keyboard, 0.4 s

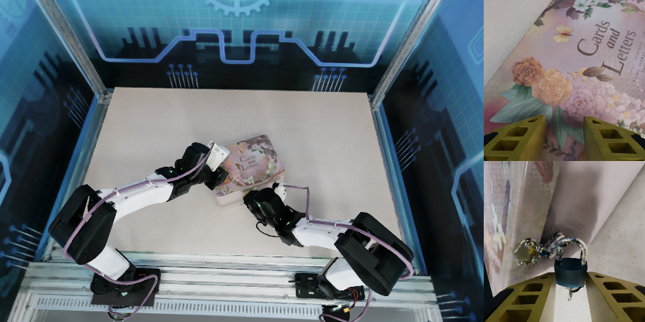R 30 916 376, -45 64 62, 55 75 -37, 23. L -69 867 466, 48 70 53, 74 0 -68, 31. Camera 965, 0 87 50, 100 0 0

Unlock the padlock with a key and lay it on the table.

R> a1 x11
